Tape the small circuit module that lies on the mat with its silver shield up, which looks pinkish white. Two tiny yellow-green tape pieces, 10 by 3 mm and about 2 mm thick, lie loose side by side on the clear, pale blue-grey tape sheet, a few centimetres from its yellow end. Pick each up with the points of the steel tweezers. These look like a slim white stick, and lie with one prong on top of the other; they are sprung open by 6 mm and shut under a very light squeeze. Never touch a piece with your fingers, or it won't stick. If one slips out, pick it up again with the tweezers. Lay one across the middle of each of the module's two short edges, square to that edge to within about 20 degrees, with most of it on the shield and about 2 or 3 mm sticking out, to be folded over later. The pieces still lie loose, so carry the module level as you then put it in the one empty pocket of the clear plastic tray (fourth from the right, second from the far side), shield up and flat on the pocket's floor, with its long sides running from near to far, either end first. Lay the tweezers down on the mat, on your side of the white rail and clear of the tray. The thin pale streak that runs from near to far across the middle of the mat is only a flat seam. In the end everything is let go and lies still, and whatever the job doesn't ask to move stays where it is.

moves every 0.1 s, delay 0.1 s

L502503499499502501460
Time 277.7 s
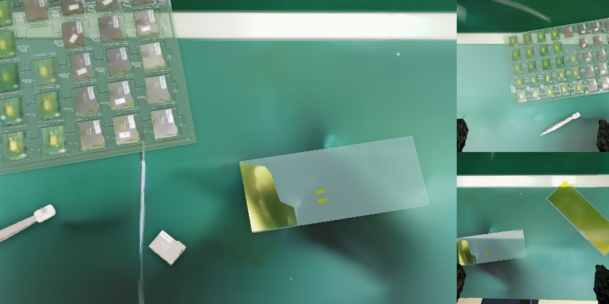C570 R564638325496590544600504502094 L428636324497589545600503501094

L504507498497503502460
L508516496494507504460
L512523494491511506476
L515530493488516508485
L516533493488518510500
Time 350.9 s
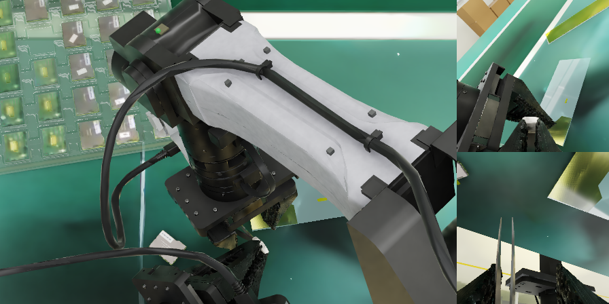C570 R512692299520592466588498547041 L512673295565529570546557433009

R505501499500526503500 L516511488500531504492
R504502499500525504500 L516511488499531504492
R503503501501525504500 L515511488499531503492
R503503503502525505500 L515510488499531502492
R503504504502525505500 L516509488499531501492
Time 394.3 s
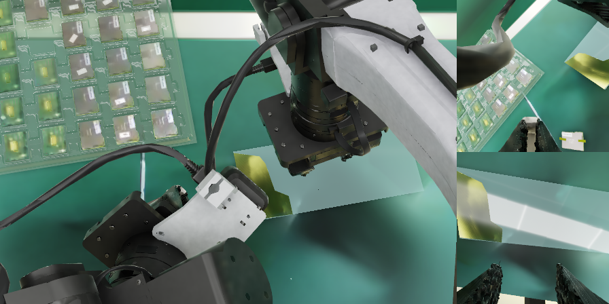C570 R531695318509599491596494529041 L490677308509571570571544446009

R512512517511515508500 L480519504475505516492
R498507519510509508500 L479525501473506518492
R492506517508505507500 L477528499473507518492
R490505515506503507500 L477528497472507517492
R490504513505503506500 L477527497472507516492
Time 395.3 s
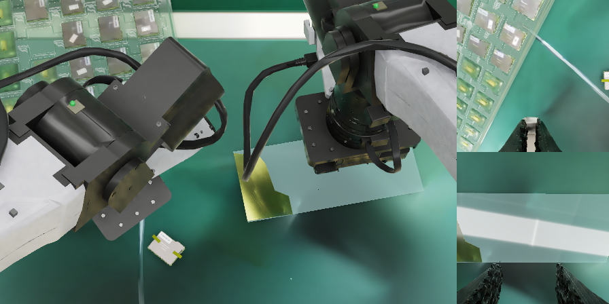C570 R533697322501600498598499519041 L474688314485596523557528423009

R498502503 L469527487471505516492
L470525485472504515492
L472522484474504513492
R501501498 L475518483477503512492
R501501498 L480514484481502509492
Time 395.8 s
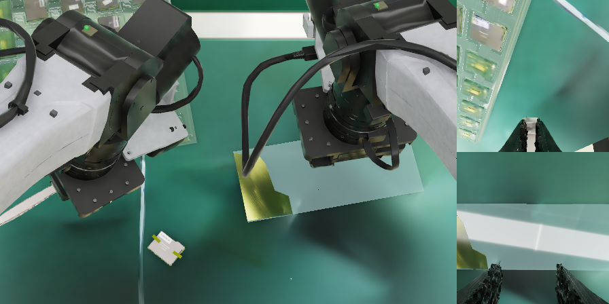C570 R532697323500600500598500518041 L465695314471596499551514415009

R501501498 L482512484483502508492
R501501498 L483511484484501508492
R501501498 L483511484484501508492
R501501498 L483511484484500508492
R501501498 L483510484485500508492
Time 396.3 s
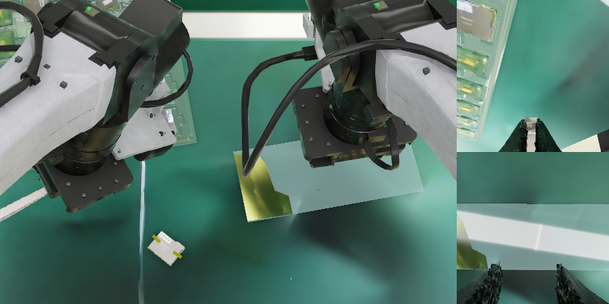C570 R532697323500600500598500518041 L462697313467594492549509413009

R501501498 L483509484485500508492
R501501498 L483509484485500508492
R501501499 L485508484486500507492
R501501499 L487506484488500506492
R501501498 L489505484489500505492
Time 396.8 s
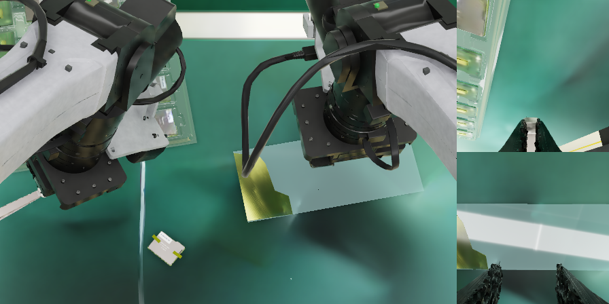C570 R532697323500600500598500518041 L461699313465593487549506413009

R501501499 L489504484489500505492
R501501499 L489504484489500505492
R501501499 L489504484489500505492
L490504486491499505492
L493502490494499504492
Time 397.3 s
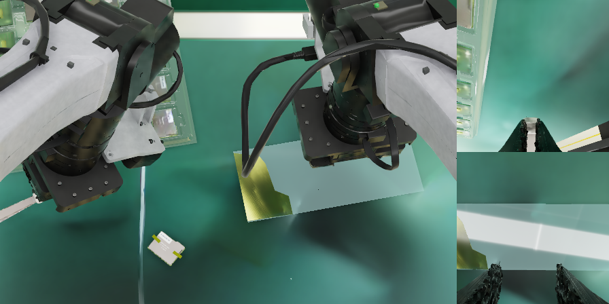C570 R532697323500600500598500518041 L459700311463591481549502413009

L496501493496500502492
L498500496
L499501498
L499501499
hold
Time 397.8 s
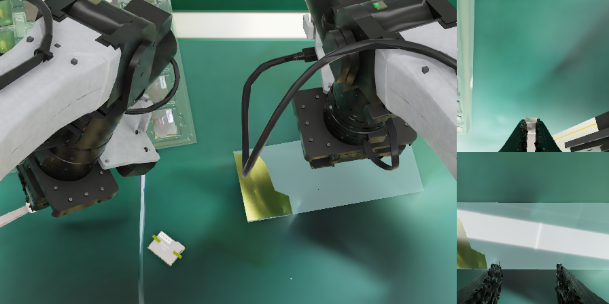C570 R532697322500600499598500518041 L458700309461590478549500413009

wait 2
L501505500
L501509501501500499492
L501514501
L502517501
L503515503
L503514505503500498492
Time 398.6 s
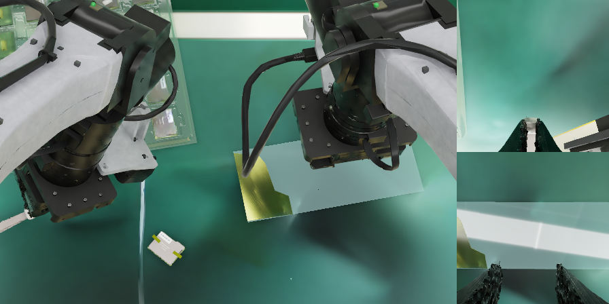C570 R532697322500600499598500518041 L457703308460589476549499413009

L504514505503500498492
L503513505503500498492
L503513504
L503513505503500498492
L503512505503500498492
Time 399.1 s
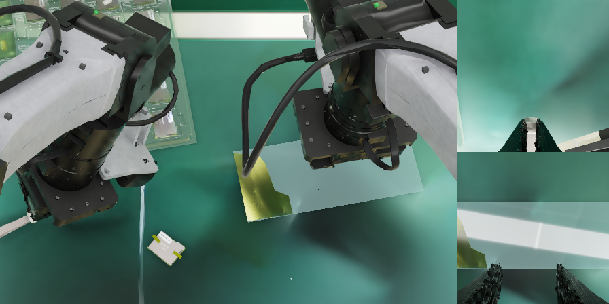C570 R532697322500600499598500518041 L457706308461589477548499413009

L503511504
L503509504503499499492
L503508504
L503507504502500499528
L503506504503500499528
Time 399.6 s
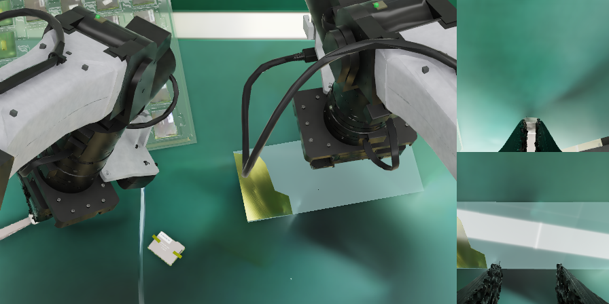C570 R532697322500600499598500518041 L457707308460589477548499413014

L503505504503499499521
L503505504503499498500
L502504503
L502503502
L501501501
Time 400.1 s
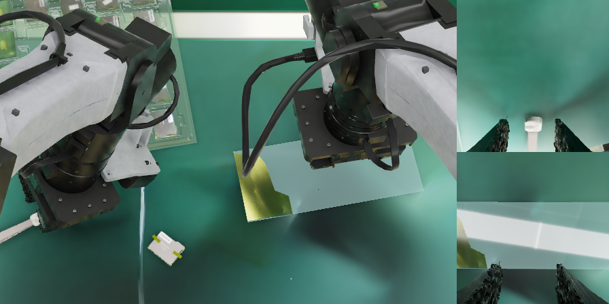C570 R532697322500600499598500518041 L458709309461590478548500413035

L501500501
hold
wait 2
R498504500
R496507499500499499500
R496514500
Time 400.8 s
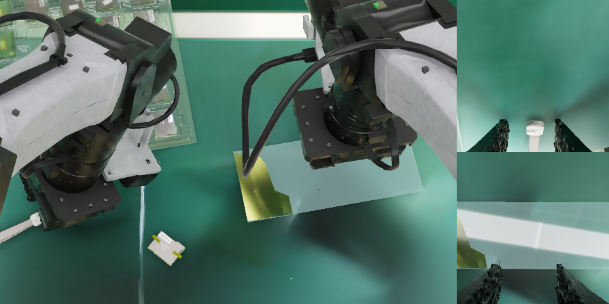C570 R532698322500600498598500518041 L458709309462590479548500413035

R497520500
R497524500
R497525502
R496521505504500501500
R495518506504500501500
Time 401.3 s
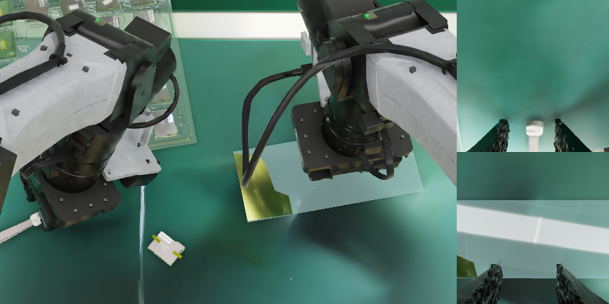C570 R533704321501600495598499518041 L458709309462590479549500413035

R495514506504500501500
R495511506504500501500
R496510504503500501500
R496509503503500501500
R496508502
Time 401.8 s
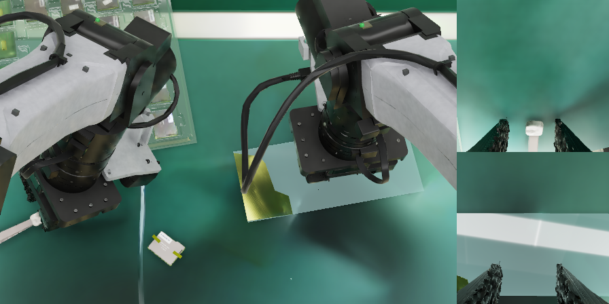C570 R533707322501600497598500518041 L458709309462590479549500413035

R496508502
R497506502
R498506501
R499505499
R500505497
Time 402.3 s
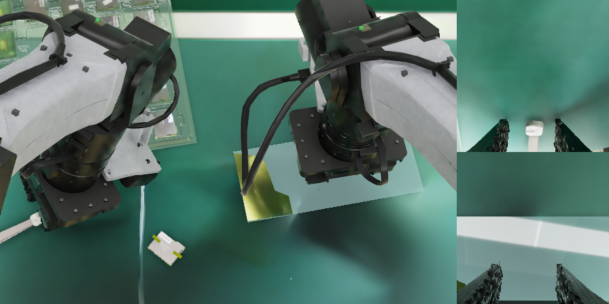C570 R533708322501600497598500518041 L458709309462590479549500413035

R501504496
R500503496503500500500
R500502496503500501500
R500501494503500501500
R501501494
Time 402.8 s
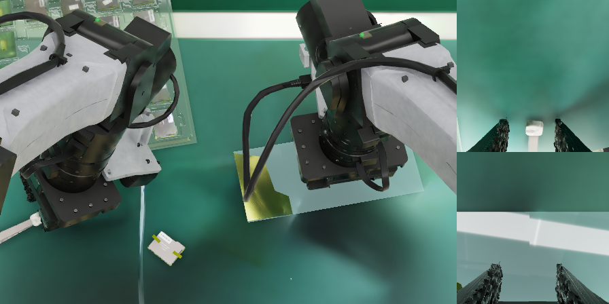C570 R533709321501600497598500518041 L458709309462590479549500413035

R501501493
R501501493
R501501493
R501501493
R501501493
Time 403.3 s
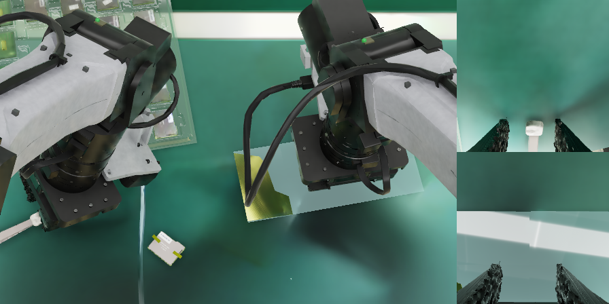C570 R533709321500600500598500518041 L458709309462590479549500413035

R501501493
R501501494
R501501494
R501501495
R501501495
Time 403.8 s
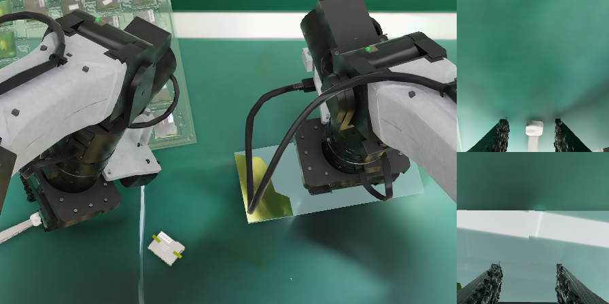C570 R533709320500600501598500518041 L458709309462590479549500413035

R501501496
R501501496
R501501497
R501501497
R501501497
R500501497
R500501497
R501501497
R501501497
R501501497
R501501497
R501501498
R501501496
R501501495
R502501494
R503501492
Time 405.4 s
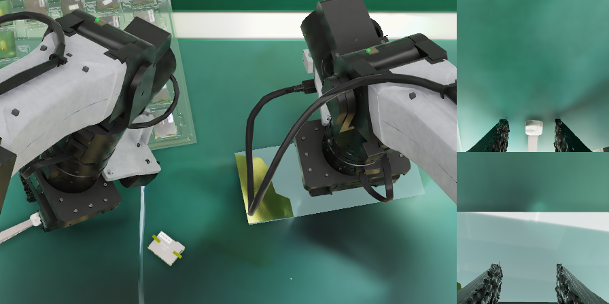C570 R534709319500600501598500518041 L458709309462590478549500413035

R503501491
R503501491
R502502492
R502502493
R502501495
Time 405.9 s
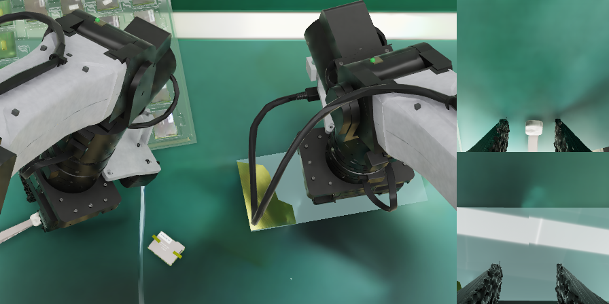C570 R534709317500600500598500518041 L458709309462590478549500413035

R501501496
R501501497
R501501497
R501501498
R501501498
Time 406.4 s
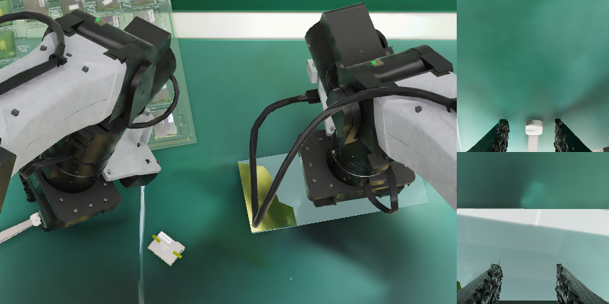C570 R534709317500600500598500518041 L458709309462590478549500413035

R501501498
R501501498
R500501498
R500501498
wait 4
R501495499 L503498504501501500500
R501490499498499499500 L506495508503502499500
R503475500 L512493512506497498500
R504461502 L517490517510493496500
R501461512504499501500 L516492515509493497500
R507456528510499503500 L515494508509490497500
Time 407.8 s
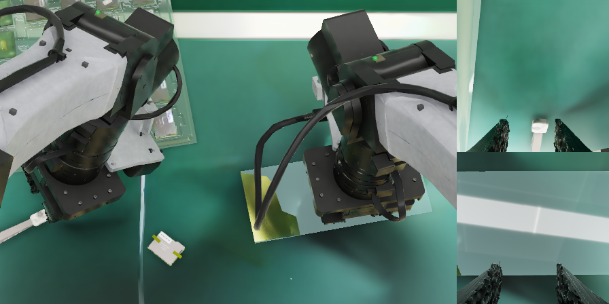C570 R537703310504599488598499517041 L460707313464592482554505416035

R516456532512498503500 L515496503508487498500
R522455534512498503500 L516497501508485497500
R525454535513496503500 L517497499509483497500
R528455534512495502500 L518498498510480497500
R521463532512495501500 L516499499509484498500
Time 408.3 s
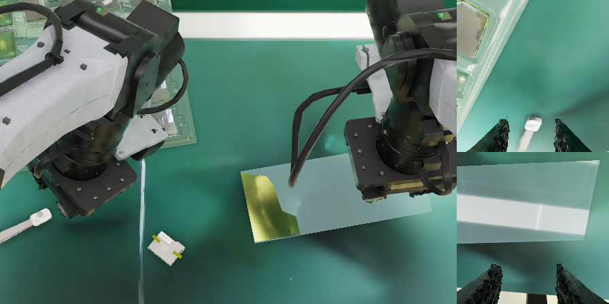C570 R546693313501599487599500514041 L463705312468593484568511427035

R515469530512494501500 L516500497509482498500
R511474528512494500500 L516502496510480498500
R508477528513495500500 L517502494511477497500
R506480530514496500500 L519502495512475497500
R503483529514496500500 L521502497513474496500
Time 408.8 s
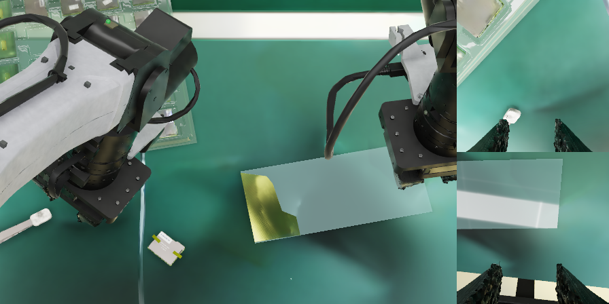C570 R551689314500599486599502516041 L466703309471595485583517447035

R502483530514497500500 L522503499513473496500
R502483531515498500500 L521503499513473496500
R502483531515498500500 L521503499514473496500
R502485528514498500500 L521502499514473496500
R502490523511499500500 L521502499514473496500
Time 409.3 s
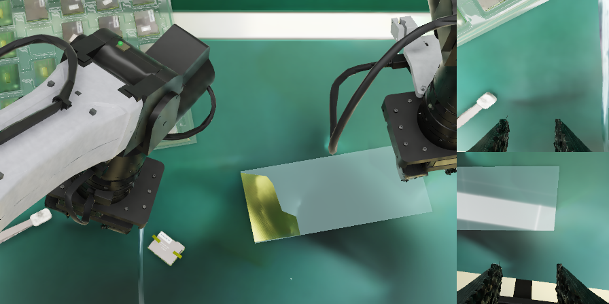C570 R551686317500600491598502518041 L471702307475596489595522479035

R501495517508499499500 L521502500514473496500
R501498512505500499500 L521503500514473496500
R501500507503500499500 L521502500514473496500
R501500504 L521502500515473496500
L521502500515472496500
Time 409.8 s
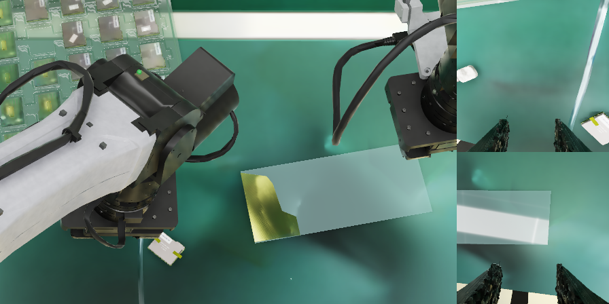C570 R551685321500600498598500519041 L476701304478598495597522512035

L520502500515472496500
L519501501515472496500
L518501502515473496500
L518501502516473497500
L517501503516473498500
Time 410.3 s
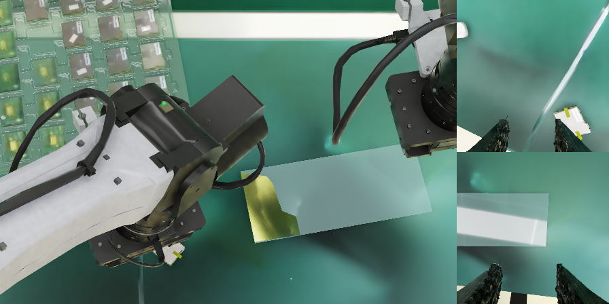C570 R551685321501600498598500519041 L481700301481598500588517545035

L514501505513480498500
L512501505512481498500
L512501505512481499500
L513501504512483499500
L514500504512484499500
